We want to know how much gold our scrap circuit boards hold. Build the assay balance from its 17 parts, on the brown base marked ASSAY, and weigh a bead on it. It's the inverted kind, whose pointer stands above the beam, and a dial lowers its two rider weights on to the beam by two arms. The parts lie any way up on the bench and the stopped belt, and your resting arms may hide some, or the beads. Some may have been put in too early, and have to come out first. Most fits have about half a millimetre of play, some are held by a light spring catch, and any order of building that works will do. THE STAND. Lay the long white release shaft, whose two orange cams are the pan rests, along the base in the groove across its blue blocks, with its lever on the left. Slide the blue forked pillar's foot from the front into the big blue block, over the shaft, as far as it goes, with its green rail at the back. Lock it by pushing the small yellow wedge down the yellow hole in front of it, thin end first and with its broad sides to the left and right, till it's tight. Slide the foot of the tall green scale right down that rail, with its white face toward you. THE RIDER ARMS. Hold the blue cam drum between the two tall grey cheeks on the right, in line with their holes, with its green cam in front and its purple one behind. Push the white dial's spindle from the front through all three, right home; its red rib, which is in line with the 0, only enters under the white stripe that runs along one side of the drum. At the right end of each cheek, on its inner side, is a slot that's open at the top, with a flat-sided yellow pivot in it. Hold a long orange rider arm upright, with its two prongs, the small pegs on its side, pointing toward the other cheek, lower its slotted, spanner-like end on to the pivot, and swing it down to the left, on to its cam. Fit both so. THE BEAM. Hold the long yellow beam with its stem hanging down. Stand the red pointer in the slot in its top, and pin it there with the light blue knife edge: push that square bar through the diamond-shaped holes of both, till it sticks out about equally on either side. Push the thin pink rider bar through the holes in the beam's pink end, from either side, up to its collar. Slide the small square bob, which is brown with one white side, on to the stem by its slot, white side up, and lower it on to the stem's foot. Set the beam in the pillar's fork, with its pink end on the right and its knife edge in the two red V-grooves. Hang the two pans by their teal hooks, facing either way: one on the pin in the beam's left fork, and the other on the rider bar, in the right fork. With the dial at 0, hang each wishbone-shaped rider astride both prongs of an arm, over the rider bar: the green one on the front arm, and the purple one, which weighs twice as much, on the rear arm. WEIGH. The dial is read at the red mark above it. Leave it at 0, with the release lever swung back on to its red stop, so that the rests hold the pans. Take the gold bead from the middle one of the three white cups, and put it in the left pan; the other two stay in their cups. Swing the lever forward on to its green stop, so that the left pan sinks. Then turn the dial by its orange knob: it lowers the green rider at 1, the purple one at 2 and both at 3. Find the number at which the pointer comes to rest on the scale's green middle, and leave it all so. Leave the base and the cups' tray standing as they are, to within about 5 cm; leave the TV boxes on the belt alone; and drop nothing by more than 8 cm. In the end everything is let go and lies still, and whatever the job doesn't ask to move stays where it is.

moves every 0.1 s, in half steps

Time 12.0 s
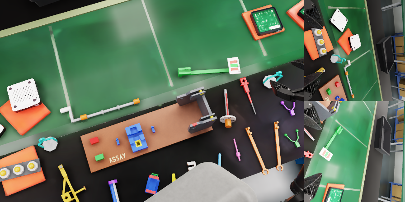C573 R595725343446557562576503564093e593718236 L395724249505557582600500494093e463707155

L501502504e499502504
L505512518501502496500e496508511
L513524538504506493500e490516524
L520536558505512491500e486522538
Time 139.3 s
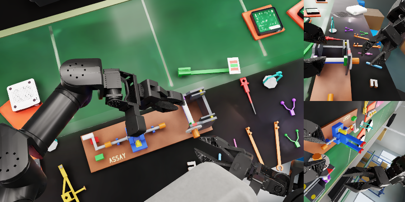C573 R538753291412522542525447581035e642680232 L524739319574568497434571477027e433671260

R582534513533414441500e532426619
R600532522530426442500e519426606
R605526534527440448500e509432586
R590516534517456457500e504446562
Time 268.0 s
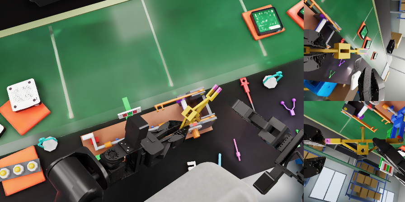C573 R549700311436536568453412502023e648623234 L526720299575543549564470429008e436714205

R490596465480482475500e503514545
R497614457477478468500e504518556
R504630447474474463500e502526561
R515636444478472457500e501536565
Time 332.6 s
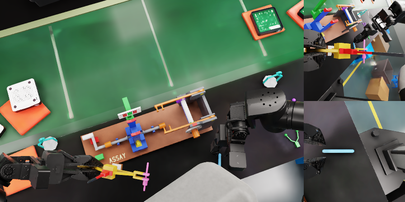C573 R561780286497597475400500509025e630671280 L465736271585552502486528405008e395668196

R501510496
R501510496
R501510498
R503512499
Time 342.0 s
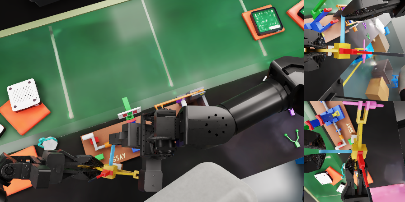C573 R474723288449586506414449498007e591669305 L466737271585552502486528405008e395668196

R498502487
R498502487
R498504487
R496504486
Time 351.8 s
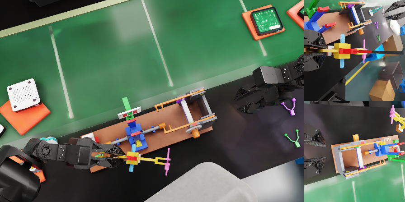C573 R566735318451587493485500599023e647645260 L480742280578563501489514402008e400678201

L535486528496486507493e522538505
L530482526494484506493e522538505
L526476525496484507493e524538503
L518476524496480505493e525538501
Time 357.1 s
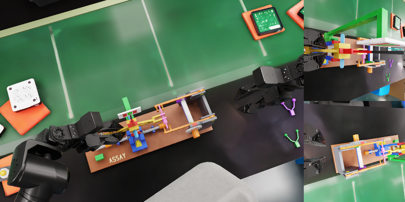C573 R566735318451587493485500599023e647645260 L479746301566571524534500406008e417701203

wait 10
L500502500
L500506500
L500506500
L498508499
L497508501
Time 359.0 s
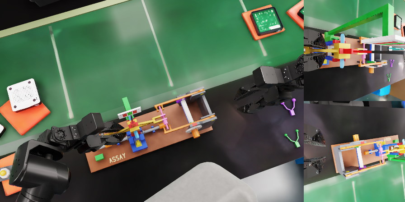C573 R566735318451587493485500599023e647645260 L479749301566571524534500406008e417701203

L500506500
L500508500
L498508499
L498508499
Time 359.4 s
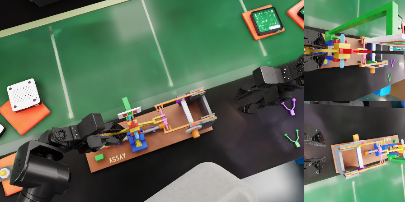C573 R566735318451587493485500599023e647645260 L479750301566571524534500406008e417702202

L499508502
L500506500
hold
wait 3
L498502499500500500517
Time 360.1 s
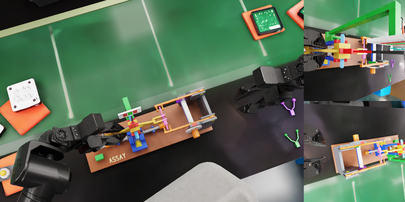C573 R566735318451587493485500599023e647645260 L479751301566571524534501406009e418702202

L498502499500500500517
L498502499497500501514
L498500499499500502506
hold
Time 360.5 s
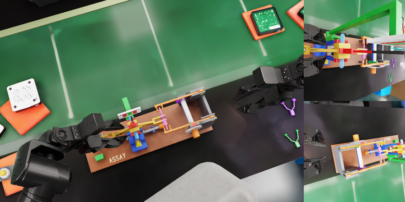C573 R566735318451587493485500599023e647645260 L479751301566571524534500406024e418702203

hold
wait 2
L494494498
L489488496
L479478494
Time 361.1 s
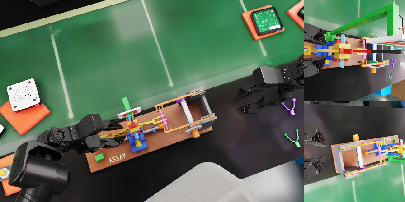C573 R566735318451587493485500599023e647645260 L478750300566571524534501406024e417701202

L474472490
L469468491
L468468488
L481460494
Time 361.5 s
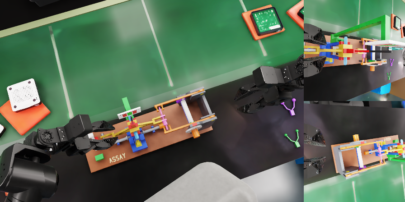C573 R566735318451587493485500599023e647645260 L472743298566571524534500406024e413698200

L492450498
L501442503
L499440504
L499464502
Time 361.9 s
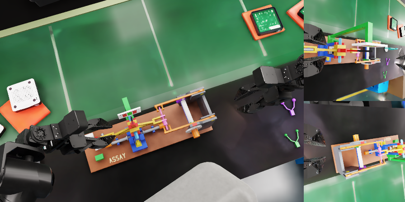C573 R566735318451587493485500599023e647645260 L472734298566571524534500406024e411696201

L499486504
hold
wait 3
L477514506497498503500e495494503
L414546520495494515500e480476502
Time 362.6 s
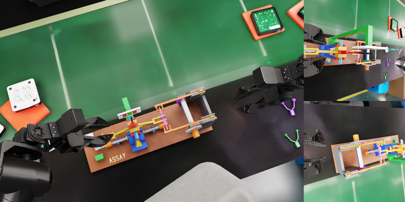C573 R566735318451587493485500599023e647645260 L468734299564573524535501406024e410694202

L336578529492490531500e465456504
L284588521488486538500e460444502
L285572505489486536500e465446500
L345544494492488527500e476462497
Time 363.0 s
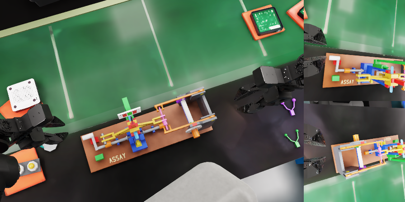C573 R566735318451587493485500599023e647645260 L432748303545586524541504409024e403685202

L433516494496494511500e490484499
L488504498
hold
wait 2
L456532486493498510500e499498502
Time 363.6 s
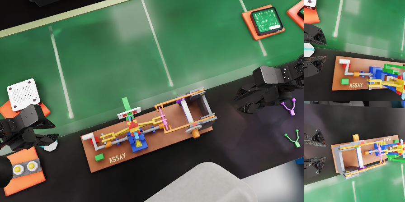C573 R566735318451587493485500599023e647645260 L423751301538590523543504410024e402683202

L377588451478494529500e497494503
L357598433473492533500e495490503
L423552457484496518500e496494501
L484510491
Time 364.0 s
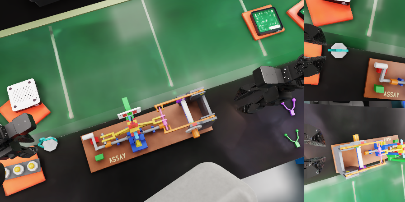C573 R566735318451587493485500599023e647645260 L403765293522597512546500411024e402682202

hold
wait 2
L502506501
L502512501
L504514501
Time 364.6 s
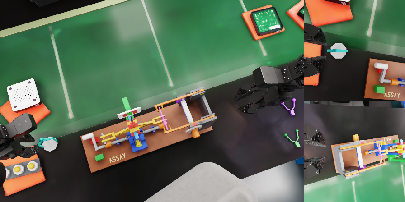C573 R566735318451587493485500599023e647645260 L403766293522597512545501411024e402682203

L504514501
L504512501
L504512501
L504512501
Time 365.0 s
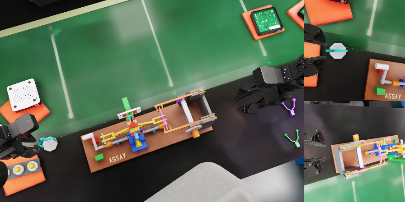C573 R566735318451587493485500599023e647645260 L404768293522597512545501411024e402683203

L504510501
L504510501
L504510501
L504508501
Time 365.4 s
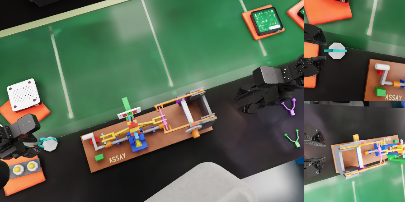C573 R566735318451587493485500599023e647645260 L404770293522597512545500411024e403684204

L502508501500498500500
L502510501
L503510499
L503510499
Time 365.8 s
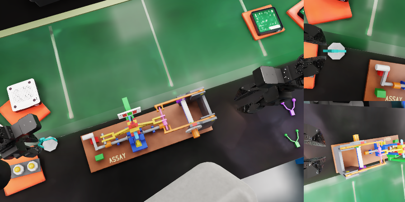C573 R566735318451587493485500599023e647645260 L404771294522597512546501411024e403685204

L502508501
L504510501
L504508501
L502504501
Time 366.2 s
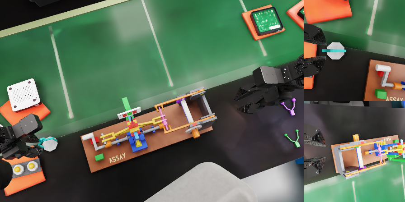C573 R566735318451587493485500599023e647645260 L405772294522597512546500411024e404685204

hold
hold
hold
L500502500500500500476
L500500500500500500476
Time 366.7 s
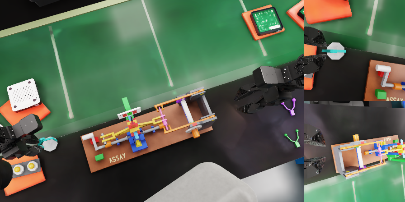C573 R566735318451587493485500599023e647645260 L405772294522597512546501411011e404685205

L500500500500500500485
L500500500500500500495
L500500500500500500495
L500500500500500500495
L500492500
L500484500
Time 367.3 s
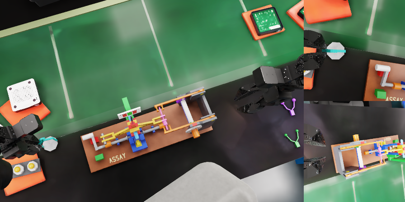C573 R566735318451587493485500599023e647645260 L405772294522597512546500411006e404685204

L500460500
L497440501
L496430505
L496432505
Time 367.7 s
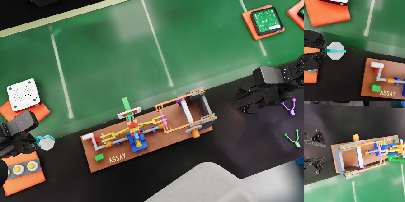C573 R566735318451587493485500599023e647645260 L405761293522597511546500411006e401682203

L497458503
L497482503
L498496499
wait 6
L521498506501502498495e501498504
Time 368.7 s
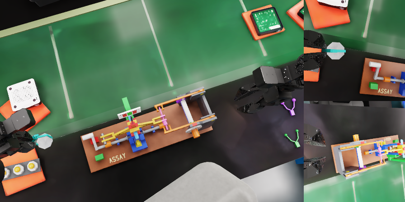C573 R566735318451587493485500599023e647645260 L406757294522597512546500411006e400680203

L572494518503506497495e499496516
L632492520504512499495e498490527
L670494500503518499495e496486532
L668500470498520499495e496484532
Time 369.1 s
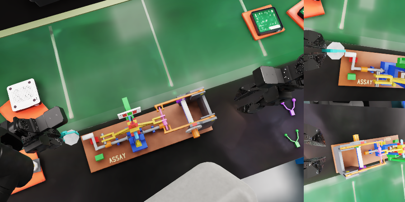C573 R566735318451587493485500599023e647645260 L431756295524596513540502409006e400678207

L633504449495516503495e497486529
L583502456495512503495e499490518
L536502480497508501495e500496508
L507502498
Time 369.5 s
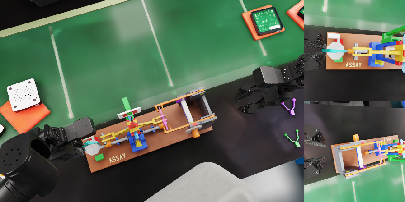C573 R566735318451587493485500599023e647645260 L445756289524597508534500406006e399676211

hold
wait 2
L508504502
L511506505
L511506504
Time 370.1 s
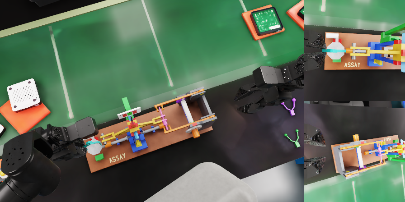C573 R566735318451587493485500599023e647645260 L447757289524597508534500406006e400677212

L509506505
L508506502
L508506502
L508506502
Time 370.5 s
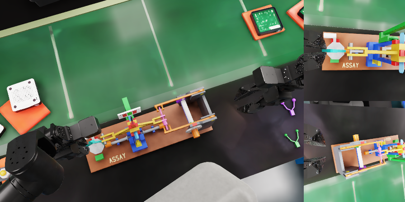C573 R566735318451587493485500599023e647645260 L449758290524597509534500406006e401678213

L508506502
L506506502
L506506502
L506506502
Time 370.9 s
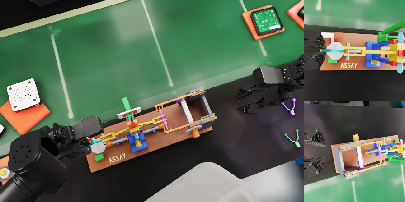C573 R566735318451587493485500599023e647645260 L450759290524597509534500406006e401678214

L506506502
L506504502
L506504502
L506506502
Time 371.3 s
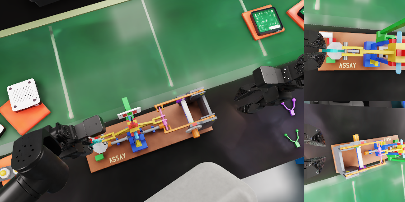C573 R566735318451587493485500599023e647645260 L451760291524597508534500406006e402679215

L505506504
L504504501
hold
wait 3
L504500501
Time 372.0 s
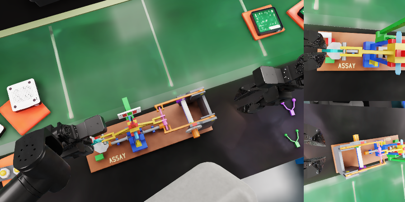C573 R566735318451587493485500599023e647645260 L452760291524597508534500406006e403680215

L508500502
L508500502
L506500502
L506500502
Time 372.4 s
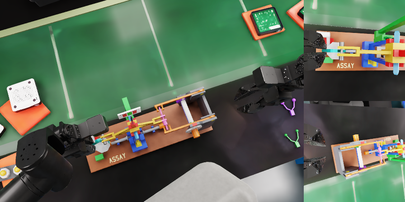C573 R566735318451587493485500599023e647645260 L453760291524597508534500406006e403680216

L505500504
L507498504
L506498502
L506500502
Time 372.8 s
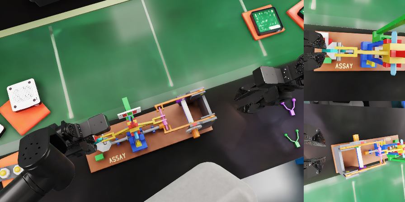C573 R566735318451587493485500599023e647645260 L454760292524597509534500406006e404681217

L506500502
L508500502
L506500502
L506500502
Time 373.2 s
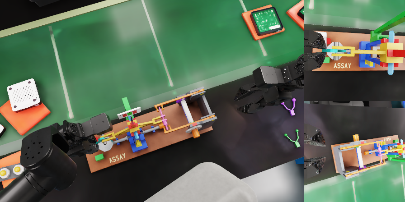C573 R566735318451587493485500599023e647645260 L455760292524597509534500406006e404681218

L506500502
L506500502
L506500502
L505498504
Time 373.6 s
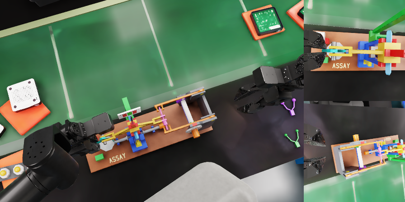C573 R566735318451587493485500599023e647645260 L456760293524597509534500406006e405682219

L506498502
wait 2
L500502500
L500504500
L500506500
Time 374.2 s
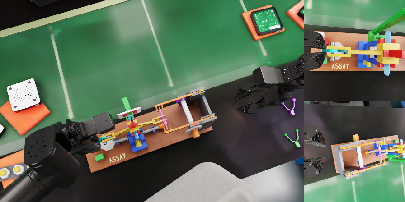C573 R566735318451587493485500599023e647645260 L457760293524597509534500406006e405682219

L500508500
L501508498
L501508498
L501508498
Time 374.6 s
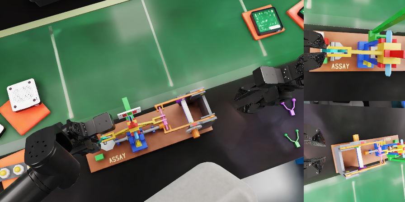C573 R566735318451587493485500599023e647645260 L457761293524597509534500406006e405682219

L500508500
L500506500
L501504498
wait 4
L500500500500500500517
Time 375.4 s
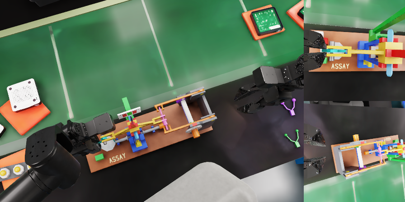C573 R566735318451587493485500599023e647645260 L457762293524597508534500406006e405683219

L500500500500500500517
L500500500500500500514
L500500500500500500505
hold
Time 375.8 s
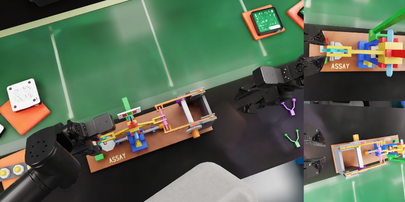C573 R566735318451587493485500599023e647645260 L457762293524597508534500406021e405683219

hold
hold
hold
L498492499
L496484499
